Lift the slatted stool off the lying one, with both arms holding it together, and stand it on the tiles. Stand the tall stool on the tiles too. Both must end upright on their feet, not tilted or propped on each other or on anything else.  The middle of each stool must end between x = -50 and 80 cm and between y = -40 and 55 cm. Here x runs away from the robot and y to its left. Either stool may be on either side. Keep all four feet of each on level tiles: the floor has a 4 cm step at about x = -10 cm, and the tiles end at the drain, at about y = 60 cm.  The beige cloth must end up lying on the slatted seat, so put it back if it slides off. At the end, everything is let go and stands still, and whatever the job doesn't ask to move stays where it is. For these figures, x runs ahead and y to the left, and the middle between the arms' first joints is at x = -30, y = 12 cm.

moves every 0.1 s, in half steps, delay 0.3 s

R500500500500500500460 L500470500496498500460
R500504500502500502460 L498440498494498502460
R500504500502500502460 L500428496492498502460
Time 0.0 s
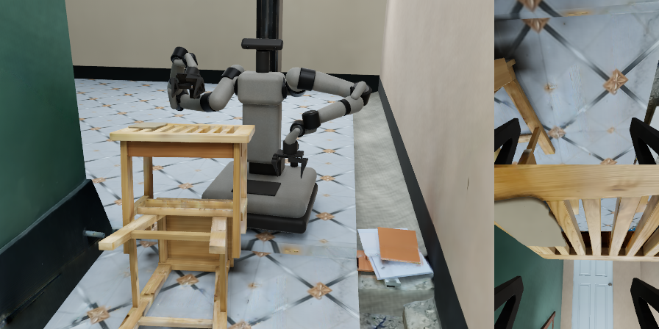C520 R434604728479559422597502475089e418626819 L539676696501600500597499477089e610600737

R500504500500500500480 L502426492490496502480
Re504492514 L500424494490496502500
Re504490514 L498428496490498502500
R500504500 L500428494490496502500e495436526
L498424496492496504500e495436530
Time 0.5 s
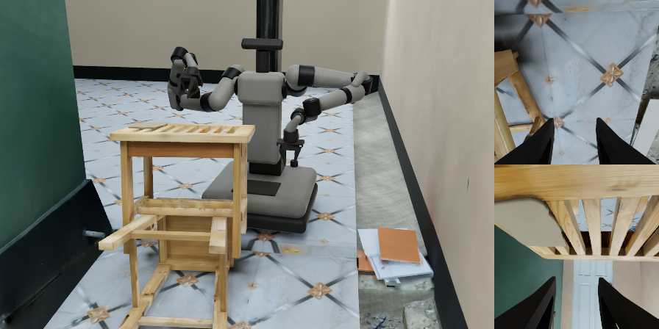C520 R434604728479559422597502475034e418626819 L539661697500600495598499479033e611589741

L498424496490496504500
L500424490488496502500
L500426496490496502500
L498426496490498502500
L502428496490498500500
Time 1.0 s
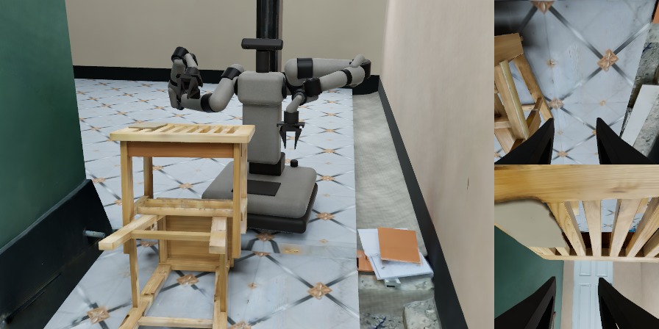C520 R434604728479560423597502475034e418626821 L539642696498599488599500483034e610575747

L502428496492498500500
L504432496492498500500
L504456494492498498500
L504466494494498498500
L502466498
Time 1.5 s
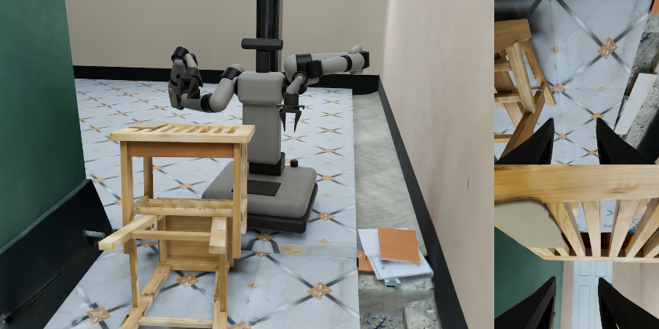C520 R434604728479559422597502475034e418626821 L538625696496598482599501484034e610569753

L502464494494498500500e491484518
L502468496494498500500e491484518
L498472496492500500500
L496472494492502500500
L498482498
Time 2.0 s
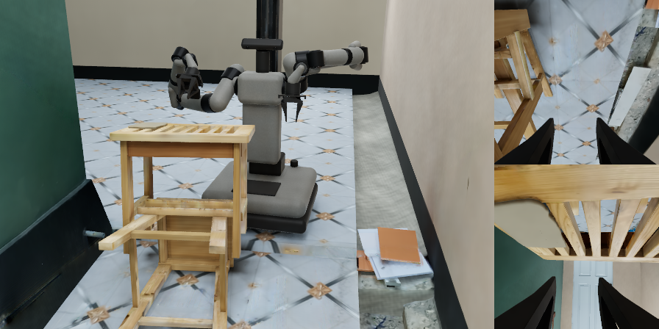C520 R434604728479559422597502475034e418625821 L540620696498598482599500488034e609566756

L500484498
L500484496
L500486498
L500486498496500500500
L500488496e494492510
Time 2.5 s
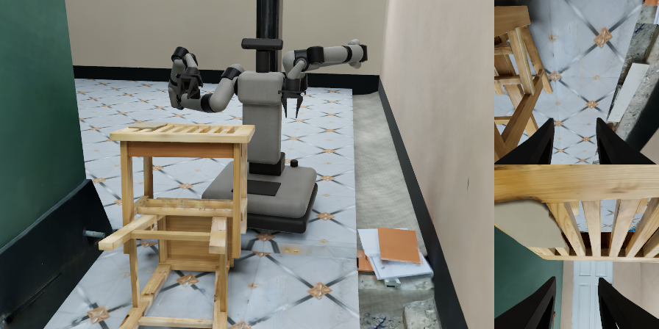C520 R434604728479559422597502475034e418625821 L539616696497598479599500487034e608564757

L500492498
L498494496
L494494496
L496496498
L496496498
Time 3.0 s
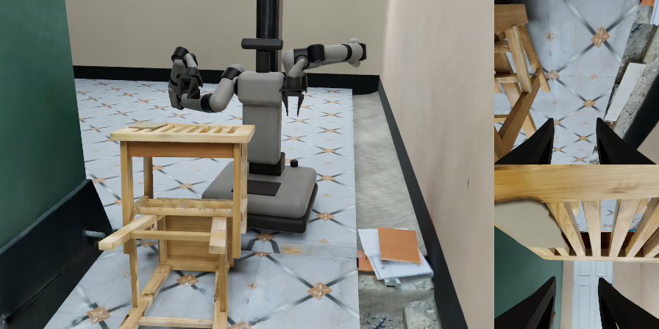C520 R434604728479559422597502475034e418625821 L540614696498598479599499488034e608563758

L498496498
hold
hold
L494498498e498500496
L474496491500500504500e495502482
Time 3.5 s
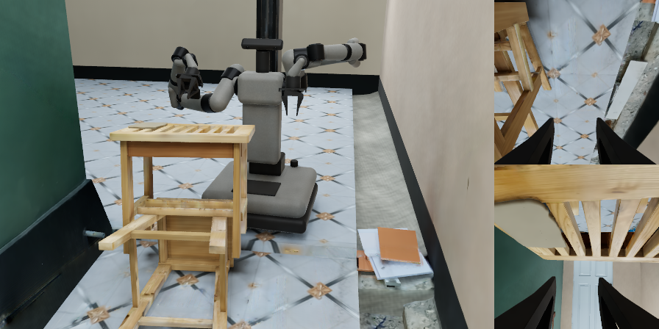C520 R434604728479559422597502475034e418625821 L539614695498597478599499487034e607563757

L449494482498498508500e487506464
L425496478500496510500e478506445
L403494479500498510500e466504433
L383490482498498510500e450500424
L368492490496498508500e437494422
L362498499e420486423
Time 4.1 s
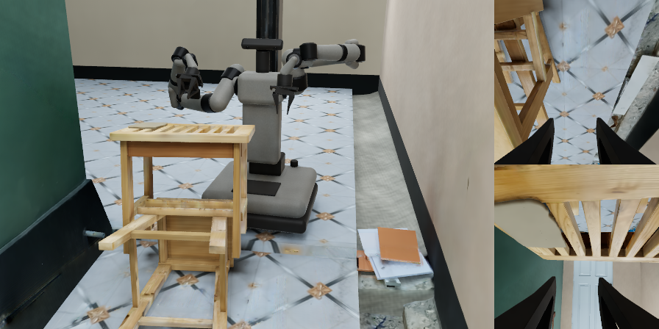C520 R434604728479559422597502475034e418625821 L525611691492597475599506488034e602564748

L360502509496500500500e406480431
L361506517494500496500e398476443
L371512528492500494500e393474454
L387520530490498492500e397476469
L405522533490498490500e405478481
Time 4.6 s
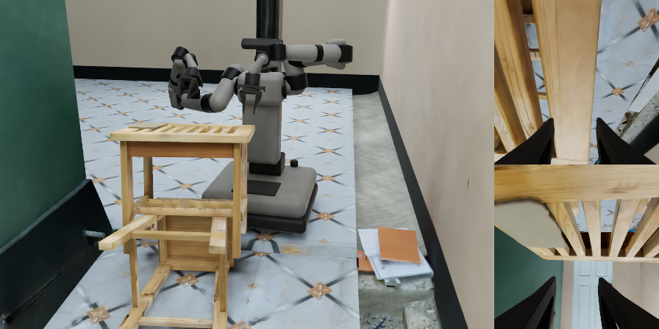C520 R434604728479559422597502475034e418625821 L492610690489595471599508491034e584561732

L425522530490498492500e416480491
L447518520492498492500e436486498
L472516513494498494500e462492499
L492508502e484498499
L504508500
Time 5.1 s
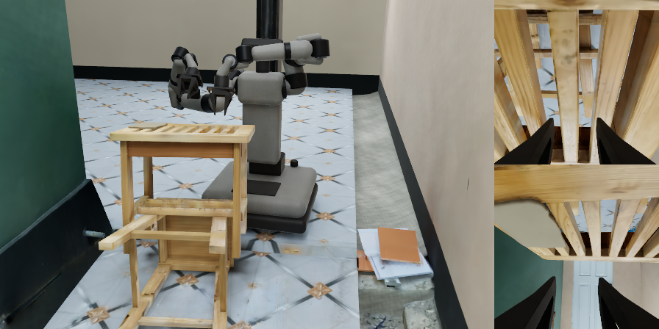C520 R434604728479559422597502475034e418625821 L469615697495593464600502491034e564556726

L508506496
L508506496
L508506496
L508506496
L504504498
L504502498
hold
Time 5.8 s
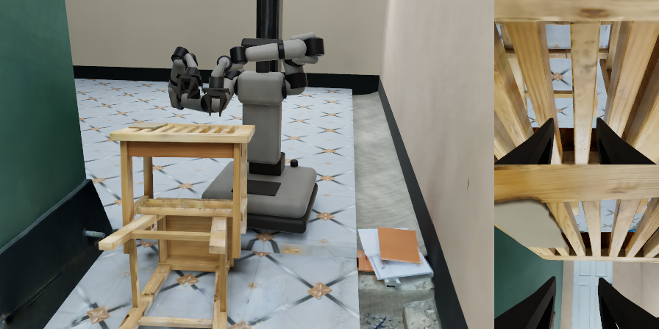C520 R434604728479559422597502475034e418625821 L467616698496593463600501491034e560555726

hold
R498498500e498498498
R492494496e498500496
R484488491496500496500e494500492
R476482487494502494500e494502488
R470474485492502492500e493504484
R463470483490502490500e491504478
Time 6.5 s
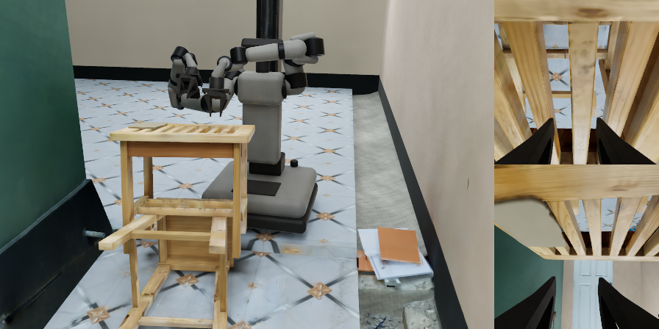C520 R432603727479559422597500474034e418625819 L467616698496593463600501492034e560555726

R455466481488502490500e489506476
R451462476486500488500e489506472
R447462474486500486500e487504466
R445462470487500484500e485502461
R445462468487500484500e485500459
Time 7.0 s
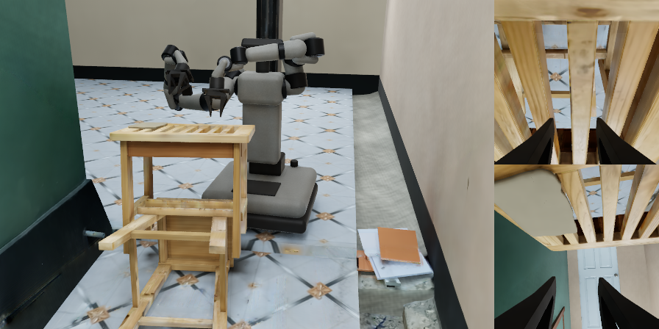C520 R423597722483555418596490473034e415626814 L468616698496593463600501492034e560555726

R443466462487500484500e485496455
R445470458489498484500e484494451
R452474452491496482500e484490447
R458476449493494482500e484486443
R464482443497492484500e486482442
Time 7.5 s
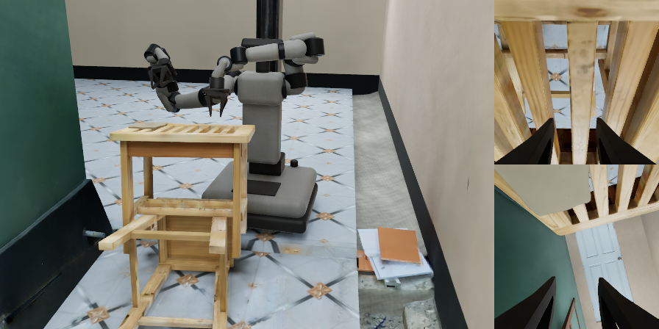C520 R407590711492549413592471475034e411624803 L468616698496593463600501492034e560555726

R474486437498490486500e488476440
R486490432498488488500e490472440
R498494428502488490500e494468440
R510500426506486492500e496464438
R522500427508484494500e498458440
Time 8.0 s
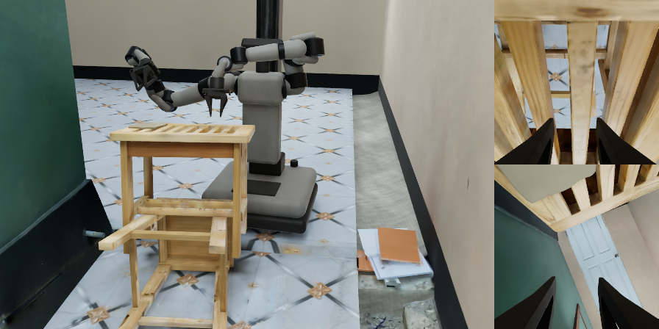C520 R399590695505551414588458480034e408619789 L468616698496593463600501492034e560555726

R530502429510484498500e502454442
R540506433512484502500e504450444
R548508440514482504500e508446448
R552512446518482509500e512442450
R552512452518484511500e513440454
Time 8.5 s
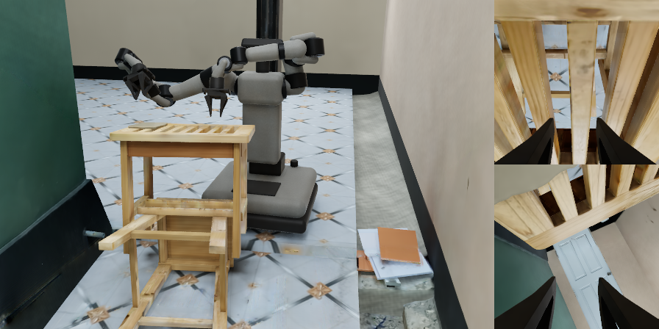C520 R403594679515559421589457485034e408610777 L468616698496593463600501492034e560555726

R553510460518484515500e517440459
R547512470519486517500e519440465
R543514477519486519500e521442469
R537512485517488521500e521444475
R530512493517490521500e521448479
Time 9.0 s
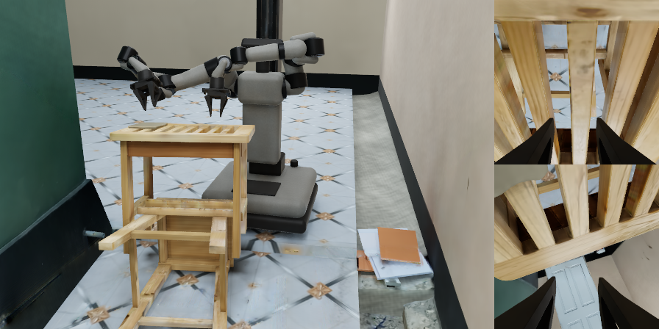C520 R414602667518575436594468489034e411597766 L468616698496593463600501492034e560555726

R522510499517492521500e523452483
R514510500515492521500e523454485
R510506502513494520500e520458489
R506502506511496518500e518464491
R502500508509496516500e516468493
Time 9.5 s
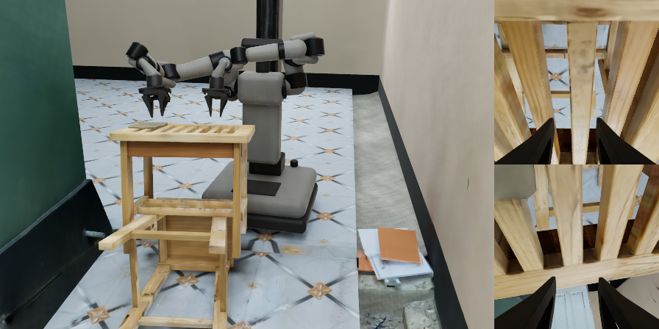C520 R419608666506587452599488492034e417584761 L468616698496593463600501492034e560555726

R500500506510498514500e514474494
R502500504508498510500e512480494
R504496502504498508500e508488496
R504496502e502494500
R504500502
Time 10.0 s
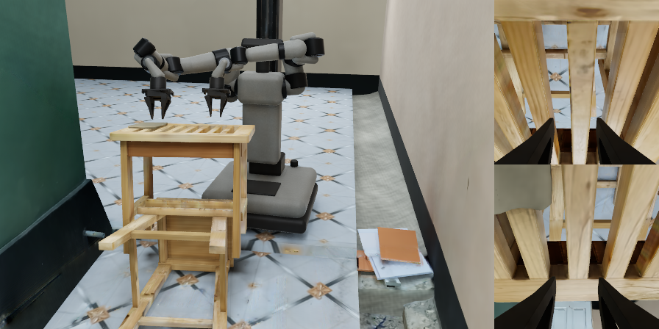C520 R419610667498591459600499492034e419579760 L468616698496593463600501492034e560555726

R504500502
R504500502
R506500502
R504500500
hold
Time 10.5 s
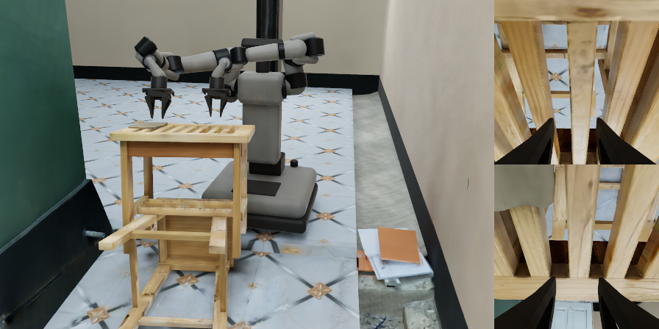C520 R419609668496591459600501492034e420578760 L468616698496593463600501492034e560555726

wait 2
R502518498500502498500 L504520496
R502538496500504496500 L508538492498500500500
R502552496 L504546490
R494554500 L496540498
R494540498e496508506 L492528498
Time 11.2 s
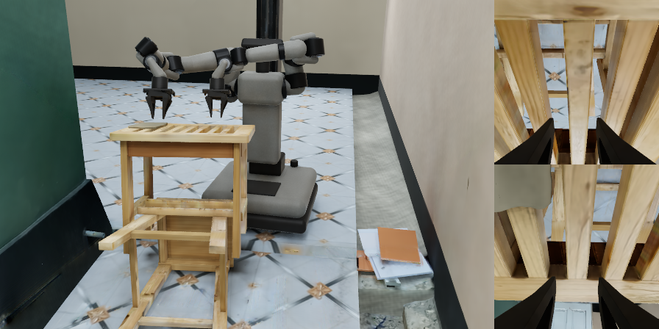C520 R420612667497591458600500492034e420579760 L470620696498592461600499493034e560556726

R494528494e500498506 L492526502
R496518498 L490522502
R498510496 L490520502
R496512498 L494524502
R496514498 L494518502
